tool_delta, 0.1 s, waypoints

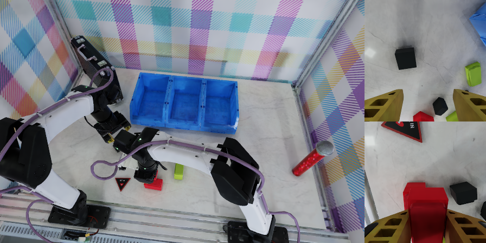R -105 754 293, -9 99 5, 15 -3 99, 31. L -226 731 440, 17 98 6, 77 -17 61, 55. Camera 833, 2 82 57, 100 -2 0

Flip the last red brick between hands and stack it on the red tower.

R480489507502490502493 L507476516517505493499
